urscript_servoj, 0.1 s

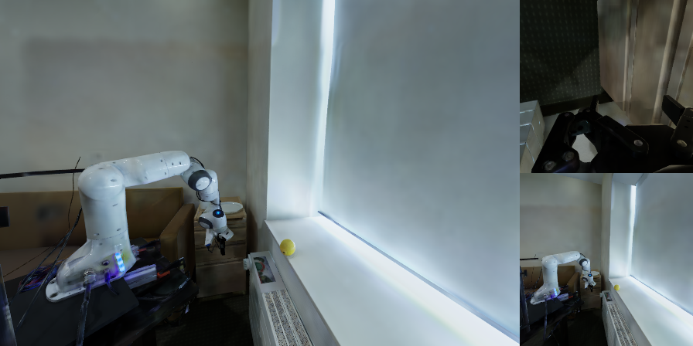R joints -9 78 25 -92 61 190 -30, 603 102 139, 29 24 -93, 60 71 37, 89. Camera -115 -781 835, 78 61 -13, 61 -79 0
servoj([-0.1629, 1.3557, 0.4295, -1.6009, 1.0627, 3.3159, -0.5221])
rq_move(0)

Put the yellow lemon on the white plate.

servoj([-0.1153, 0.9680, 0.3199, -1.9899, 1.1722, 3.2681, -0.5010])
